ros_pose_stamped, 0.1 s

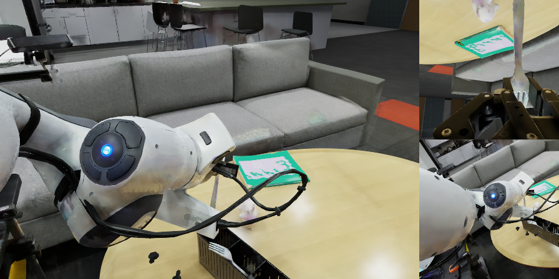R 613 22 267, 63 54 -56, -65 76 0, 25. Camera 391 -423 601, 37 80 -48, 91 -42 0
pose: {position: {x: 0.6133, y: 0.0216, z: 0.2669}, orientation: {x: -0.309, y: 0.827, z: 0.162, w: 0.440}}
gripper: {position: 0.0249}

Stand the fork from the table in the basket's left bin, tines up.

pose: {position: {x: 0.6152, y: 0.0145, z: 0.2634}, orientation: {x: -0.303, y: 0.817, z: 0.174, w: 0.458}}
gripper: {position: 0.0000}
